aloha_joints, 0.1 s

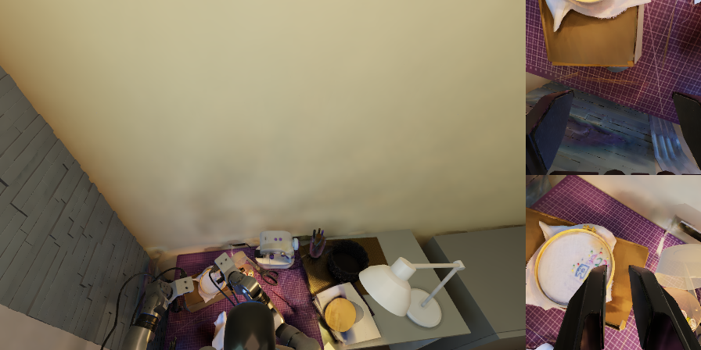R joints -69 23 10 7 13 84 -12, 330 134 161, 57 49 -66, 65 -76 1, 16. L joints -88 108 -79 -12 -28 29 -65, 236 292 158, 18 -12 -98, -93 -35 -12, 72. Camera -88 -34 1122, 69 0 -72, -3 -100 -3
[-1.529, 1.893, -1.386, -0.211, -0.483, 0.508, -1.137, 0.88, -1.196, 0.401, 0.173, 0.129, 0.221, 1.461, -0.214, 0.19]

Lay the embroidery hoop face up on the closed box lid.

[-1.529, 1.893, -1.386, -0.211, -0.483, 0.508, -1.137, 0.89, -1.194, 0.405, 0.157, 0.115, 0.223, 1.471, -0.218, 0.20]
